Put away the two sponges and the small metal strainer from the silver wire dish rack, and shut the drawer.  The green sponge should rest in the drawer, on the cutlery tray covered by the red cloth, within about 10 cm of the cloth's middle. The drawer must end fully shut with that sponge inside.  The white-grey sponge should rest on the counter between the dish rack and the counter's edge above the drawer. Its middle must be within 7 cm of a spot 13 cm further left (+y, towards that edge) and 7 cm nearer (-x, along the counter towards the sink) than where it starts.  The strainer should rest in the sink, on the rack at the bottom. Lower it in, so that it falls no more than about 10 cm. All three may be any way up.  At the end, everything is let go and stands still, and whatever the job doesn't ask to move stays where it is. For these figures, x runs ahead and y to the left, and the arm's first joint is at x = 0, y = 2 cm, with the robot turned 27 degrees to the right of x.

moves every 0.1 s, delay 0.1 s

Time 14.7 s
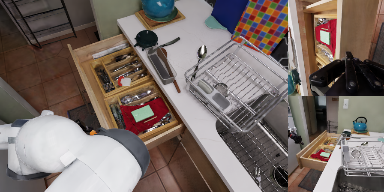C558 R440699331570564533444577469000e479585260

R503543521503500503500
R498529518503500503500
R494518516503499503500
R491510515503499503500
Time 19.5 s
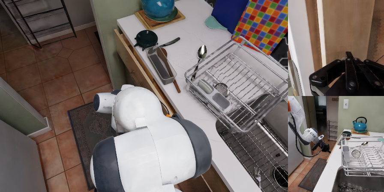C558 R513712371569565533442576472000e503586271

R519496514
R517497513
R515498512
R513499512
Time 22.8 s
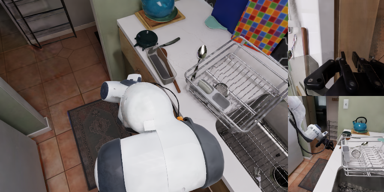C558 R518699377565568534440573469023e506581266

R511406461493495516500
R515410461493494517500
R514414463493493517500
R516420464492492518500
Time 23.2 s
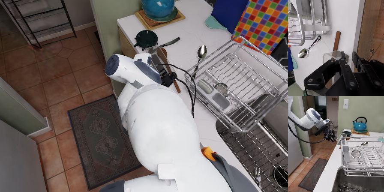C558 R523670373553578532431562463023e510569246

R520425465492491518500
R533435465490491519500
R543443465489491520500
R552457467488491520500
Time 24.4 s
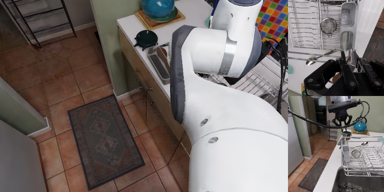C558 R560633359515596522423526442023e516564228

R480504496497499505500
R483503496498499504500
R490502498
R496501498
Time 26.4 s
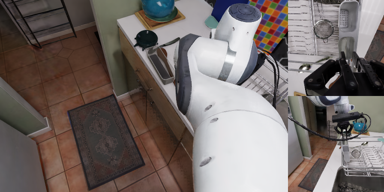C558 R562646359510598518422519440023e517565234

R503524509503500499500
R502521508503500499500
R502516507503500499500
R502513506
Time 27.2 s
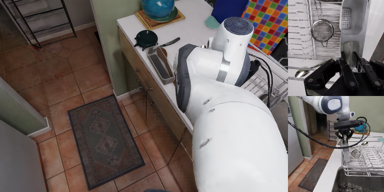C558 R564656361510598519422519440021e518566238

R501505504502500499481
R501505504502500499490
R501505504502500499490
R501504504502500499490
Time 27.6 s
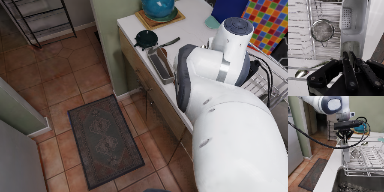C558 R564656361510598518422519440010e518566238

R501504504
R501503503
R501502503
R500502502
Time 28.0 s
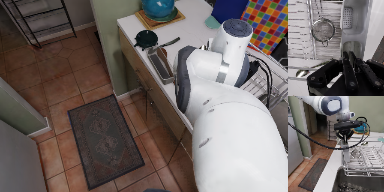C558 R564657362510597520422520440010e518566238

R500502502
R501502501
hold
hold
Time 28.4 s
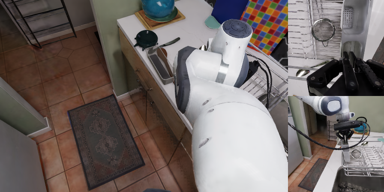C558 R564657362510597520423521440010e518566238

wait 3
R500494499
R500486498
R499473496
R498461494
R497446490
R496434485
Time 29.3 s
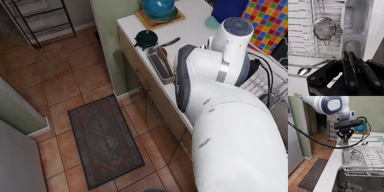C558 R564654363511597521423522440010e518566237

R494422481
R494414479
R495424480
R497437481
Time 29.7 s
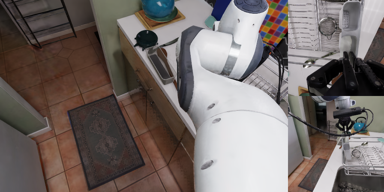C558 R563640361510597521423521440011e517565233

R498459484
R498475486
R499485487497501499490
R499489487497501499490
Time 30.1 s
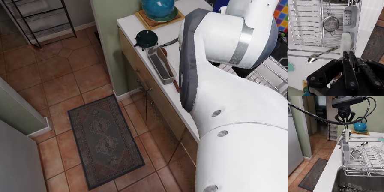C558 R563627360510597523423522441011e517564230

R499489487497501499490
R499489487497501499490
R498489489
R497490491
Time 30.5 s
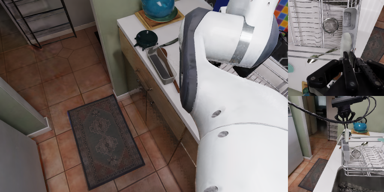C558 R563627359511597522423522440010e517564230

R497493494
R498498497
hold
R499503501
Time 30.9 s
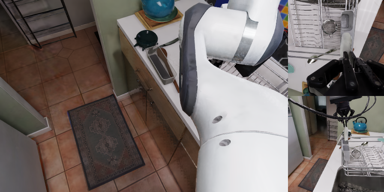C558 R562624356511597521422521441010e516564228

R499503501
R500503501
R500503501
R501503501
R501502501
R501502502
R501501502
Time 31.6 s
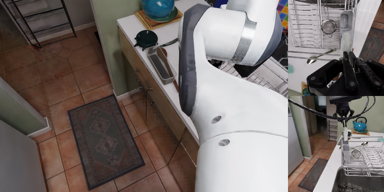C558 R562624356511597520422521441010e516564228

R501500502
R501500502
R501499502
R501499502
R499500499499502501490
R498500497498505502490
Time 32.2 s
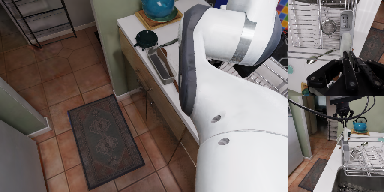C558 R562625356511597520422521441010e516564228

R493501491495512506490
R488502485492517509490
R484501481491522512490
R481501480491524515490
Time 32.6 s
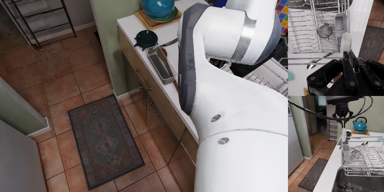C558 R560626353509599515415515450010e516564229

R479501481492526517490
R479501481493526518490
R480502481494527519490
R481503481495527520490
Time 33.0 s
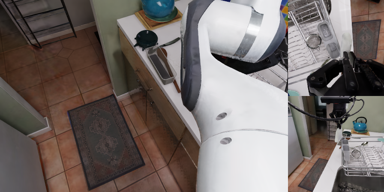C558 R555627347498600507404500473010e517564229

R483505481496527520490
R483508480497527520490
R484512479498527520490
R484513478500526521490
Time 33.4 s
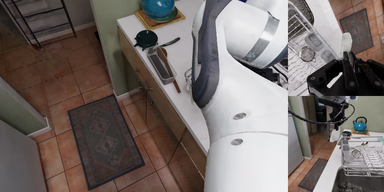C558 R552630344483598506401483501010e517564228

R485514479502527521490
R488516481504527520490
R491520484506528519490
R493523485508528518490
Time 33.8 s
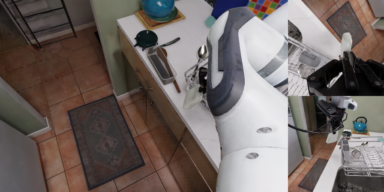C558 R550636340468594512410466527010e517564224

R495527487509528518490
R497529488510528518490
R499531489511529517490
R501531490511529516490
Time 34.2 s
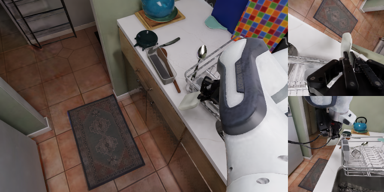C558 R551644338460588526424452544010e517563218

R502531490512529515490
R502530490513529515490
R503530491513526513490
R504529491513523510490
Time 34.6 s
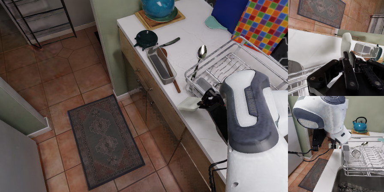C558 R553656337459577549451436559010e516563213

R504528494511517507490
R503527498509512505490
R503523502506507503490
R504522505504504501490
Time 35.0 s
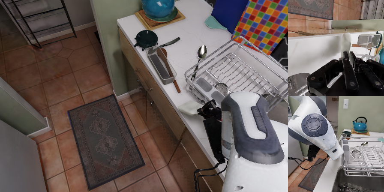C558 R555666336463569562466428560010e516563212

R504516506503502500490
R503510507
R502504506503500500526
R503499505503500500526
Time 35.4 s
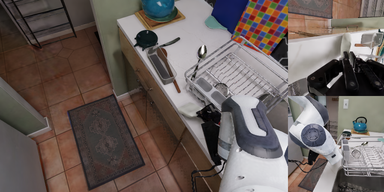C558 R555671336464568563468427560011e518563215

R503499505503501500525
R503498505503501500515
R502499504502501500505
R502499503
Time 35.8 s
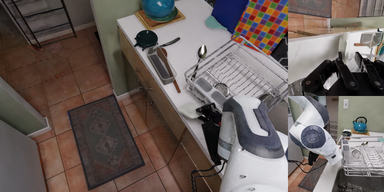C558 R555671336464567565468426559036e518563215

R501499502
hold
hold
hold
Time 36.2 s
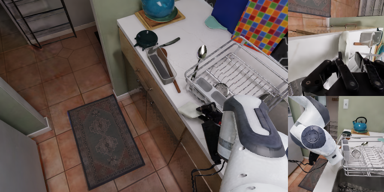C558 R556671337464567565468426559036e518563216

hold
R503494494
R507488488
R510477480499495498500
R511466472497490497500
R505460474495483496500
R499459477493477496500
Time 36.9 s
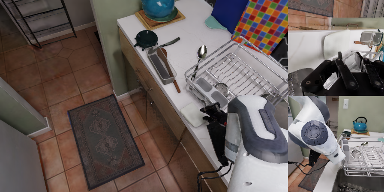C558 R559667334464569562462428558036e518563213

R494464483492473494500
R493470486490472493500
R494475488490471491500
R497478489490471490500
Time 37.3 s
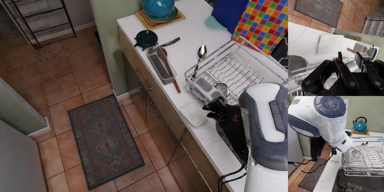C558 R558655331455574549443434548036e518563211

R499480492490470489500
R499482493491469488500
R502483495492469487500
R504484495493469486500
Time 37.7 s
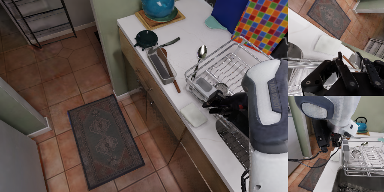C558 R556648330452582531424443532036e519563215

R508485496494469485500
R510486496494470485500
R514487497495470484500
R516488499496470484500
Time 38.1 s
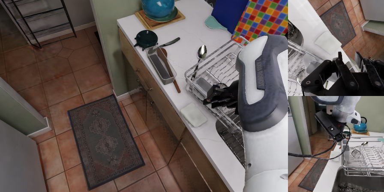C558 R557643332458589516411456508036e520563221

R520489500497470484500
R522490501498471483500
R526492503499472483500
R528494504500472483500
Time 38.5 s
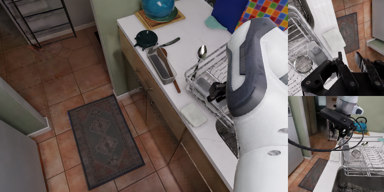C558 R561640334470595507406471480036e520564226

R531496507502472483500
R534497509504473483500
R536499513506473483500
R537499513507473483500
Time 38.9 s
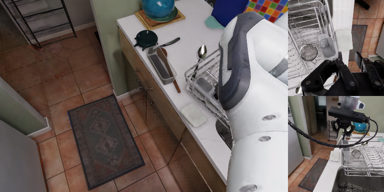C558 R568639338483598505413487453036e520565230

R536499513508474484500
R535499513509475485500
R529499508507480488500
R524501503505485491500
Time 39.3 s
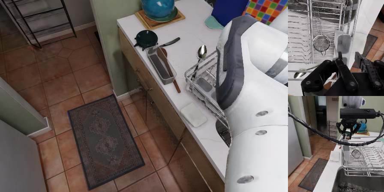C558 R577638345494599513428505431036e521565231

R518502496502491493500
R513502493501495495500
R510502491500498496500
R508502490499499497500
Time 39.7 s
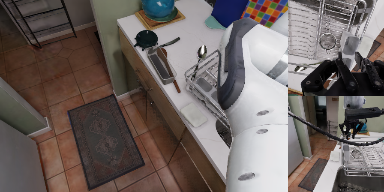C558 R580638347497599517436511424036e521565231

R507502490
R507501490
R506501491
R504499492
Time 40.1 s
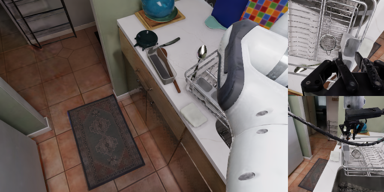C558 R581639346499599516436512424036e521565231

R501498494
R498498496
R497498498
R497499500
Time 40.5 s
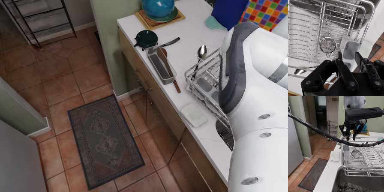C558 R583639344500599516436512424036e521565230

hold
hold
hold
hold
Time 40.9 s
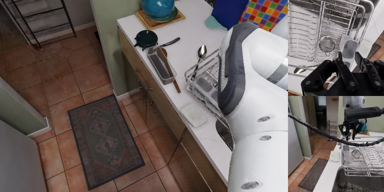C558 R582639344500599516437512424036e521565230

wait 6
R507507506499501501500
R513513510498500503500
R529529522495500506500
R542542534493499509500
R549558542491498511500
R551569545490497512500
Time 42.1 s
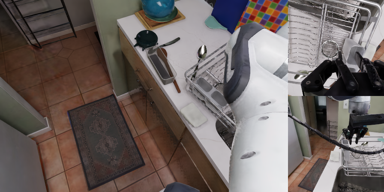C558 R587644346497599514435509424036e523566236

R536577538492497510500
R520579529494496507500
R503565520497497505500
R495547516500497503500
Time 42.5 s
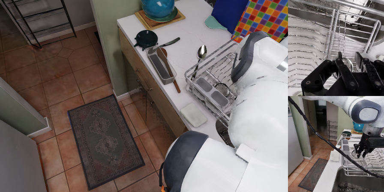C558 R601670354488599504435496424036e533579259

R492530514502498502500
R492521511502498502500
R493512508503498502500
R494507506503499503500
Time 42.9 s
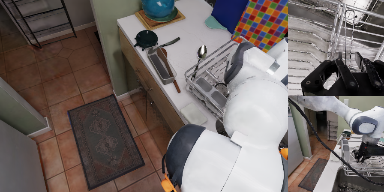C558 R600682357488599502436494423036e535584264

R495503505503499503500
R494503504502499503500
R495502504502499502464
R495501504502499502464
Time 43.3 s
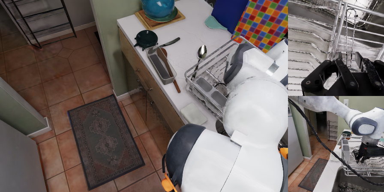C558 R600683357488599503436495423034e535584264

R496501503501499502468
R497501502501499501478
R498501501500499501484
R498501501500499501484
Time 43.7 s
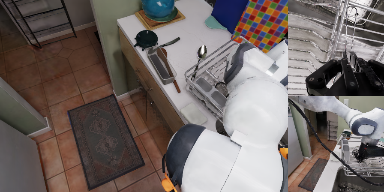C558 R599683358487599504436495423016e535584264

R498501501500499501484
R498501501
R498501501
R498501501
